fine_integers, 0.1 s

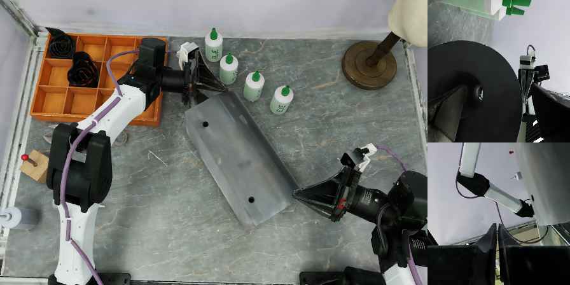R 204 -172 224, 45 88 -17, -29 -4 -96, 0. L 464 -10 118, -1 -98 -22, 15 -22 96, 84. Camera 116 2 866, 29 0 -96, -1 -100 0
20397,-17241,22355,-16336,6158,-1667,0,46411,-955,11791,17895,1353,-1166,8364

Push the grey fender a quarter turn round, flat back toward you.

20397,-17241,22355,-16336,6141,-1686,0,46219,-1821,11856,17876,1194,-1060,8452
